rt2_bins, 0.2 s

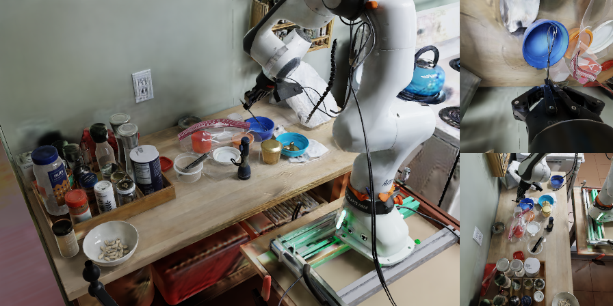R 584 1 102, 42 31 -85, -29 94 20, 5. Camera -549 781 915, 68 -42 -60, -53 -85 0

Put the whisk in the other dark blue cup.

0 128 128 123 128 128 128 255
